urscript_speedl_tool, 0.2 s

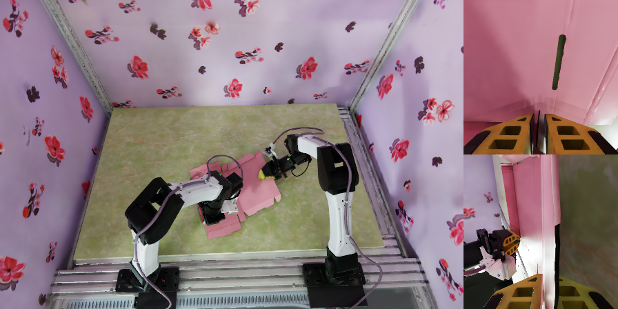R 122 933 508, -85 43 -30, 41 90 14, 2. L -76 967 349, -19 98 -7, 35 0 -94, 9. Camera 986, 1 84 55, 100 -1 0

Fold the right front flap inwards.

speedl(in_tool([-0.010, 0.006, 0.001, -0.01, -0.02, 0.03]), a=5) # right
rq_move(255) # right
speedl(in_tool([-0.001, -0.002, 0.001, 0.00, 0.00, -0.02]), a=5) # left
rq_move(232) # left
